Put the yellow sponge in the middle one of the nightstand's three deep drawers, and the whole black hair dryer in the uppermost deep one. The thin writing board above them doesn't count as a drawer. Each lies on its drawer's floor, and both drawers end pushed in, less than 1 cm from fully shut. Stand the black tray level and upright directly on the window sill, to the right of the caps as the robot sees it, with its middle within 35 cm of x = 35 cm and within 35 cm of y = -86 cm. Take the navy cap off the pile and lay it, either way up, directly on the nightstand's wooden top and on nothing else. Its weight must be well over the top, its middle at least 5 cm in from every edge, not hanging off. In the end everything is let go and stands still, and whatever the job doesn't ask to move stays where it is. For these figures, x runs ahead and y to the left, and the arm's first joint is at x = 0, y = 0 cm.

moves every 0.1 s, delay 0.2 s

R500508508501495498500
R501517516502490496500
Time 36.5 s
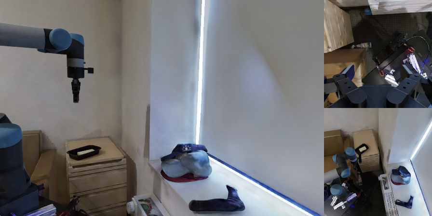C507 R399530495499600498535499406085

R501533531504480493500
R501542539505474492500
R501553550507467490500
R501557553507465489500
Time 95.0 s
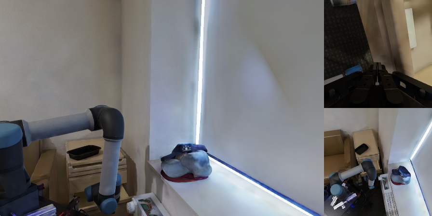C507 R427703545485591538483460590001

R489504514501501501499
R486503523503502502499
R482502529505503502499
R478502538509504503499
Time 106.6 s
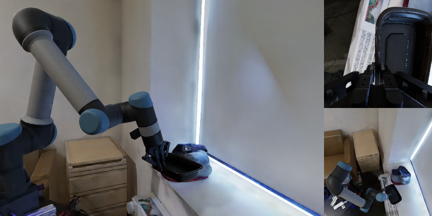C507 R506588443527593523573465558010

R581520508500511499491
R581521512500510500491
R573525514500509500491
R568527513500508500491
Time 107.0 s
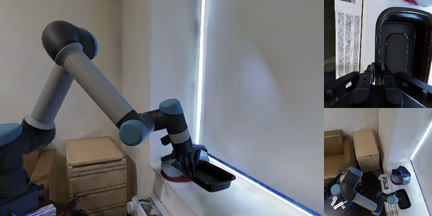C507 R535594442531593517582464544010

R550533509500505500491
R540537506500503500491
R523538503
R517534503
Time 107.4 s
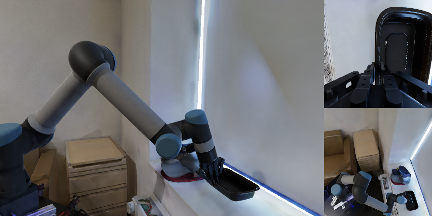C507 R557605446532593515586464537010

R507524501
R505517500
R502506500
R502502500
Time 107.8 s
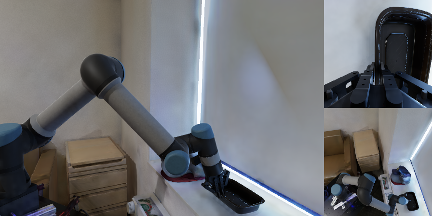C507 R562617447532594515586465536010

R502498500
R502497499
R502497499
R502497499
R501497499
R501498500
R501498500
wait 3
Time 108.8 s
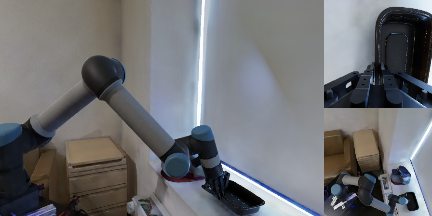C507 R563618447532593514586464536009

R500499500500500500540
R500499500500500500540
R500499500500500500540
R500499500500500500540
R496488498500500500533
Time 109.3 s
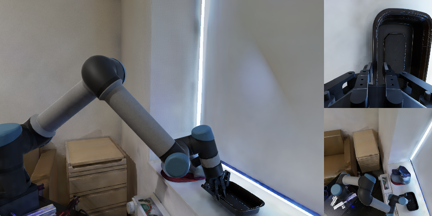C507 R563618447533593514586464536026

R491477496500500500522
R486461499499498500510
R484454503498496501500
R487451522494488502500
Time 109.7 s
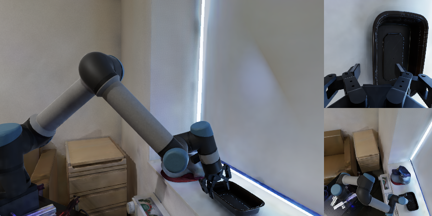C507 R561613446533593514586464537065

R490455539490481504500
R493458557487473505500
R494458563486471505500
R494459567486470505500
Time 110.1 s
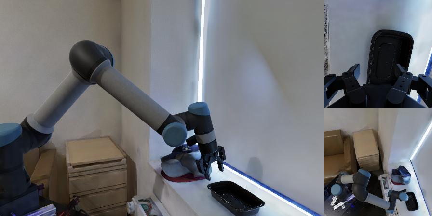C507 R557598453529595512581469549065

R493460568486471505500
R489465570486471505500
R486470571487472504500
R482479572487474504500
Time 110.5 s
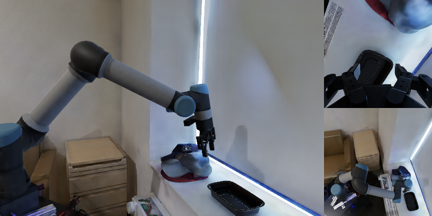C507 R555583476520598504559485579065

R480482573488475505500
R477489574488477505500
R475492574489477505500
R473497574490478504500
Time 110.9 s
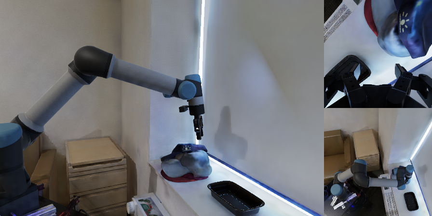C507 R549572501515599494530501595065

R472497573490479504500
R474499566491481504500
R477500560491483503500
R484501543494488503500
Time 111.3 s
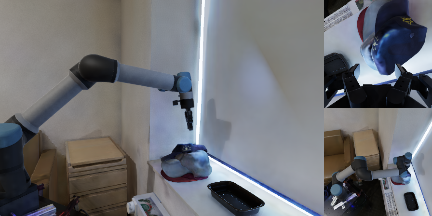C507 R539568531513598484500516599065

R488503532495491502500
R494504514498496502500
R497505507
R499505500
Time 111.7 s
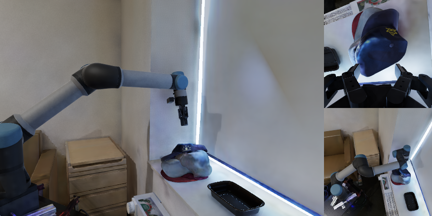C507 R534566546514597479485523596065

R500505500
R500505500
R500504500
R500503500
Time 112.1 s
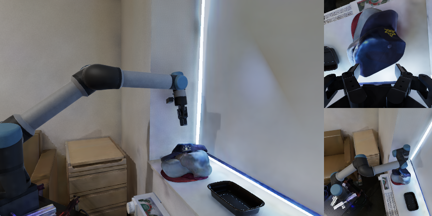C507 R533566547513597478484524596065

R500503500
hold
hold
hold
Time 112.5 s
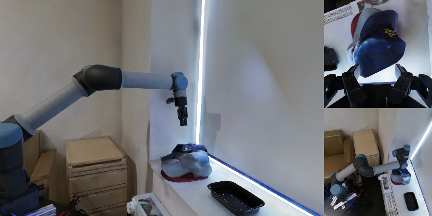C507 R533567547513597478484524596065

hold
R501514498
R503527496
R504541494500499500500
R505545493
R505545492
R505541492500499500500
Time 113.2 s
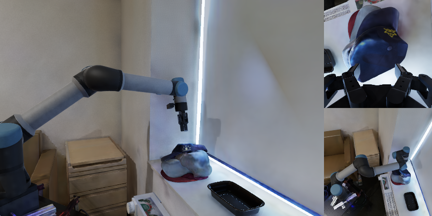C507 R534577546513597479483524596065

R504532493
R504526494
R503520495
R503518495
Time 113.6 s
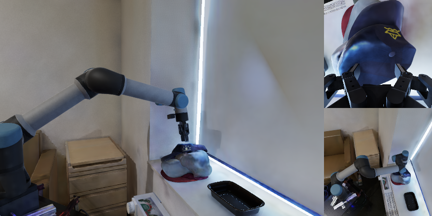C507 R536590543514597479482524596065

R502516495
R503516496
R502512497
R501507498
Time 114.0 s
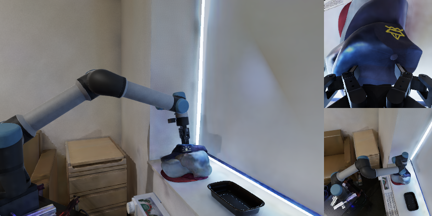C507 R537596542514597479482523596065

R500502498
R500502498
R500501498
hold
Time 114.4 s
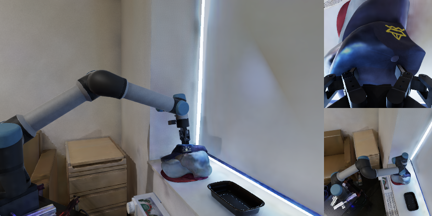C507 R537598542514597479482524596065

hold
hold
hold
R500500500500500500460
R500500500500500500460
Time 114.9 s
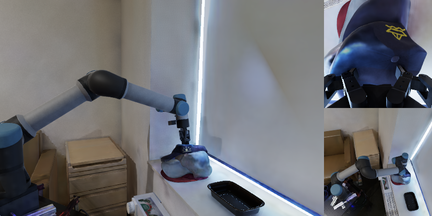C507 R537598541514597479482524596065

R500500500500500500460
R500500501500500500460
R500500501500500500465
R500500501500500500467
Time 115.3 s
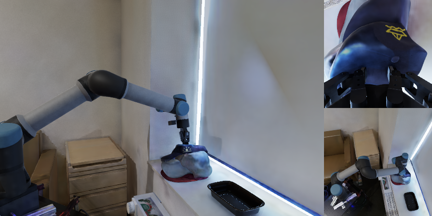C507 R537598541513597479482524596034

R500500500500500500467
R500500500500500500467
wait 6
R498488503
R496477505
R488465501
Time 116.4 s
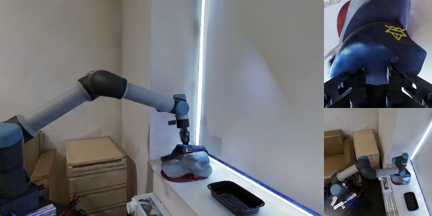C507 R537598541513597479482524596033

R481460495
R466461486
R457465481
R441477485503500501490
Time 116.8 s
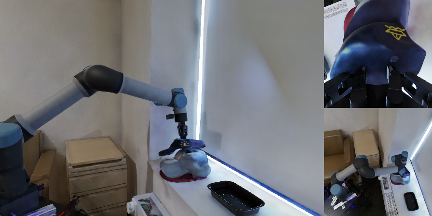C507 R532588540513597478482524595033

R433487494505500503490
R423498503506499505490
R422501506506499504490
R421505510506499504490
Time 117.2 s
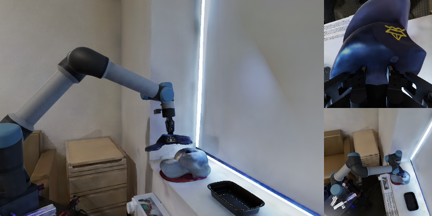C507 R511582536510598481481520596033

R422505514506500504490
R424506523506500504490
R426506529506500504490
R430508538505500504490
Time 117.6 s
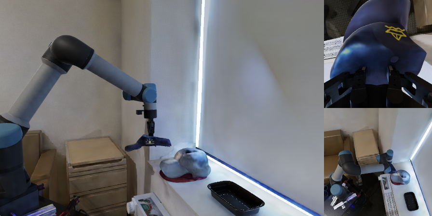C507 R483585539504599488480512597033

R432508542505500503490
R436509548504500503490
R437510550504499503490
R441509554504499503490
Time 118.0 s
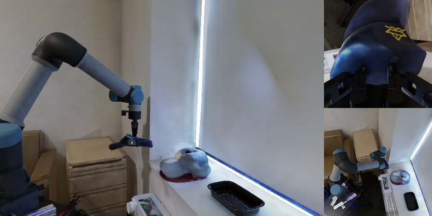C507 R458589552498600494479505598033

R442510556504500502490
R446510558504500502490
R447510560503500502490
R447510561504500502490
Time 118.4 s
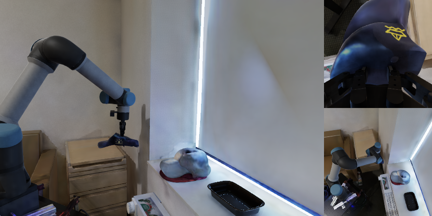C507 R436593571494600498479500598033

R447510561503500502490
R447511561504500502490
R447510561503499503490
R447510561503500503490
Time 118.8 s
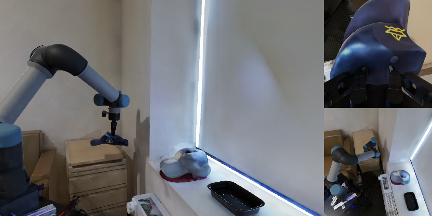C507 R417598592492600502479496598033

R447510561503500503490
R448512560503500502490
R448513558503500502490
R458520547503500502490
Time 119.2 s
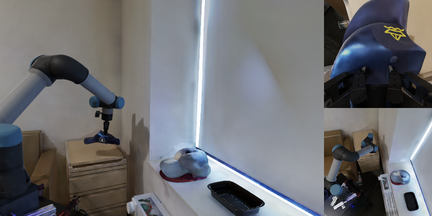C507 R401601611488599505479492597032

R468526536
R483534518
R492536509
R499529501
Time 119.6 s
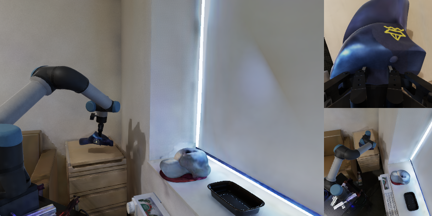C507 R385610629486599508479489597032

R499521501
R499514501
R499513501
R499508500
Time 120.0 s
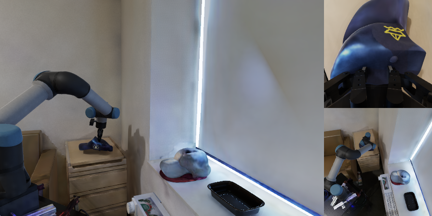C507 R384620630486599509479488597032

R499502501
hold
hold
hold
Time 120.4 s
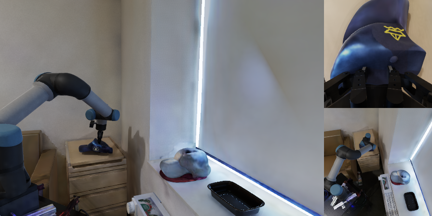C507 R384623630486599508479489597032

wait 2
R500499500500500500530
R500499500500500500530
R500499500500500500530
R500499500500500500523
R500499500500500500512
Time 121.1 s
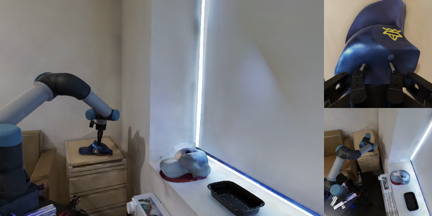C507 R383623630486599509479489597045

R500498500
R502488499
R503477498
R506462494
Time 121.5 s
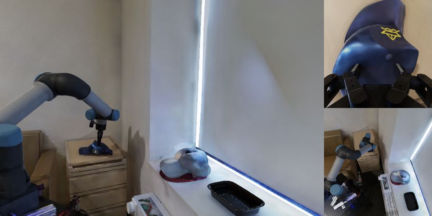C507 R383623630486599509479489597062

R507456491
R509450487
R509449486
R508458487
